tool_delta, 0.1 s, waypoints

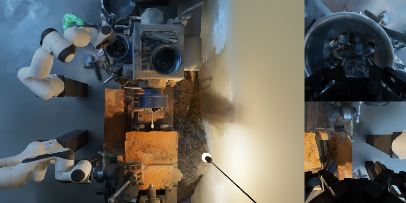R -370 1672 -392, -5 100 1, -100 -5 2, 85. L -249 2057 457, 5 100 -7, -78 9 62, 41. Camera 1981, 3 100 0, 100 -3 0

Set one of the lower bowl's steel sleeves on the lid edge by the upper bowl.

L494501501500497499501
